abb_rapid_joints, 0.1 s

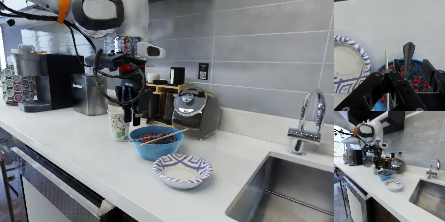R joints 94 42 -113 -139 43 113 -27, 435 -92 134, -1 0 -100, 31 95 0, 38. Camera -10 -430 294, 86 45 -23, 46 -89 2
MoveAbsJ [94.2,42.4,-112.9,-138.5,43.0,112.9,-27.1], vmax, fine, tool0;
g_MoveTo 38.5;

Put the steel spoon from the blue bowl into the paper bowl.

MoveAbsJ [95.2,43.4,-111.6,-140.8,45.0,114.8,-25.9], vmax, fine, tool0;
g_MoveTo 38.2;
